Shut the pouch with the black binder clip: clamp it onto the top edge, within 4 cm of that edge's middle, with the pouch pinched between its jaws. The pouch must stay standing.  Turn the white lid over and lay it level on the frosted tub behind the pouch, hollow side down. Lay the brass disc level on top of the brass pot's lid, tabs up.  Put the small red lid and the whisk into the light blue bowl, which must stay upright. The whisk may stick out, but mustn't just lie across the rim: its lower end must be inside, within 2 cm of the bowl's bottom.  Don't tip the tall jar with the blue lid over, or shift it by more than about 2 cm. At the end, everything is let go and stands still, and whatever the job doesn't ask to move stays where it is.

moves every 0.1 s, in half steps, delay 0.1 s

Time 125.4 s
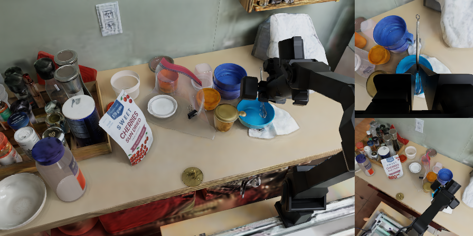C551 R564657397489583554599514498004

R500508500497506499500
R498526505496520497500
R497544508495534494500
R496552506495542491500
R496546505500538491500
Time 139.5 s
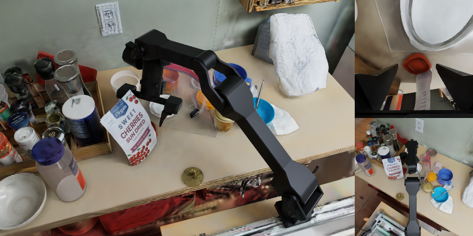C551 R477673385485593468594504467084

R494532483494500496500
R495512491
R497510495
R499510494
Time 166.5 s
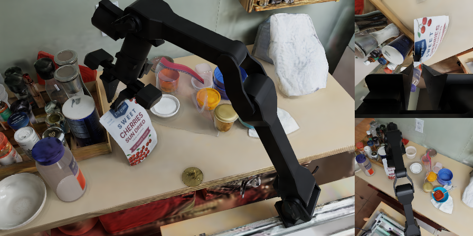C551 R461630366458589484580529447016

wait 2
R510496493498500496500
R520494486496500493500
R526492485495500491500
R524492485495500491500
R517492489496500493500
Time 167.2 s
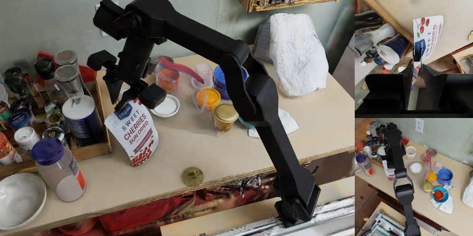C551 R465628363462591482581523446016

R518494491
R518496491498500496500
R520498490495500496500
R516496492
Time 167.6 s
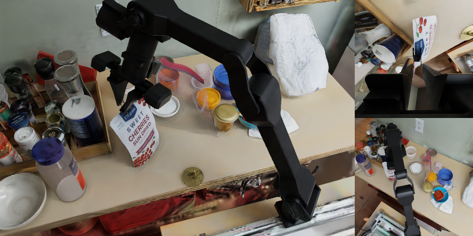C551 R468627362465591480582520446016

R513496491498500496500
R513496491
R512498494
R511500495499500498500
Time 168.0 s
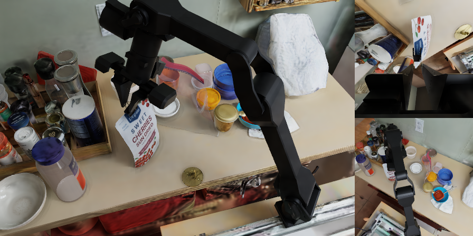C551 R470627360467592479582517446016

R509500495
R509498495499500498500
R509498495
R509500495498500496500
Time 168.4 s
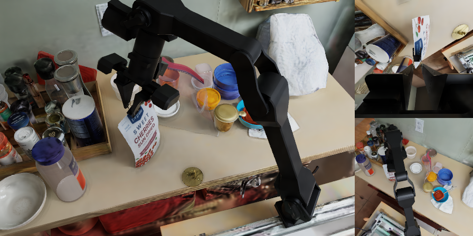C551 R472626359468592478582516446016

R509502495
R509500495
R507500496
R507500496499500498500
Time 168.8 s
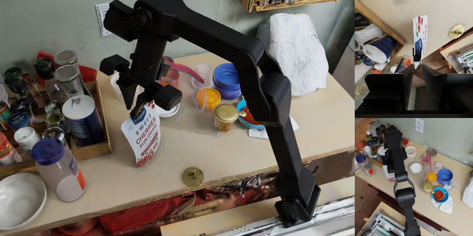C551 R474626358469592477583515446016

R509500495
R507500496
R504504500
R502506504
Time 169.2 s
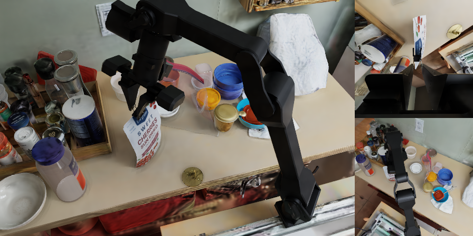C551 R475627357470592477583514446016

R501504502
hold
hold
hold
R501500502497500499531
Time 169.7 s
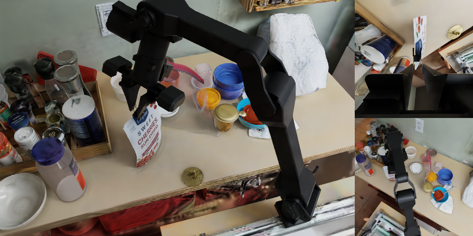C551 R475627357469592477583514446016

R500500500497500499531
R500500500500500500519
hold
R489504505
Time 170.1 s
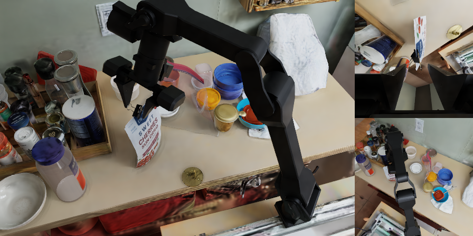C551 R475627357470592477583514446045

R481510512
R476512515
R476510515
R476510515498502501500
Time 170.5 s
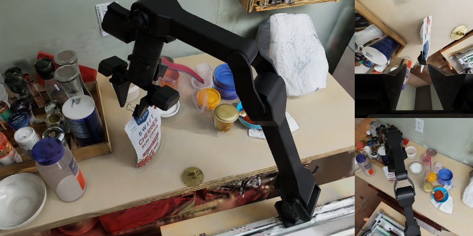C551 R471629360469592477583514446045

R484506508
R484508508500500504500
R481510512503500505500
R479514515503500505500
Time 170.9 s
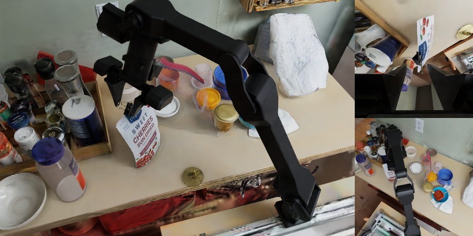C551 R467631362467592477582516445045

R477514516505500504500
R477512516505500506500
R476512515504500507500
R483510511
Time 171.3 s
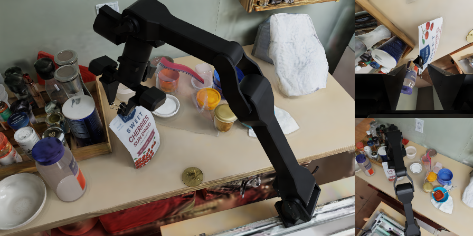C551 R463633365464591480581520446045

R507474510506500508500
R530436514509500513500
R529440508519490515500
R517464498525480514500
